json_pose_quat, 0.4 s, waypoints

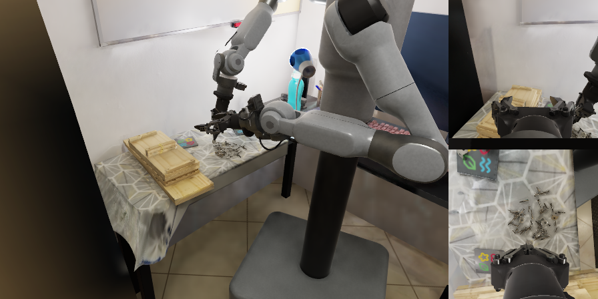R 463 35 54, 14 19 -97, -81 59 0, 1. L 410 200 211, 94 -18 -29, -17 -98 3, 89. Camera -87 1044 682, 39 -77 -51, -89 -45 0
{"right": {"position": [0.463, 0.035, 0.054], "rotation": [0.108, -0.451, 0.884, 0.055], "gripper": 0.001}, "left": {"position": [0.410, 0.200, 0.211], "rotation": [0.064, 0.800, -0.061, 0.593], "gripper": 0.089}}

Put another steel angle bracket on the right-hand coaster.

{"right": {"position": [0.466, -0.069, 0.058], "rotation": [0.086, -0.257, 0.962, 0.032], "gripper": 0.000}}
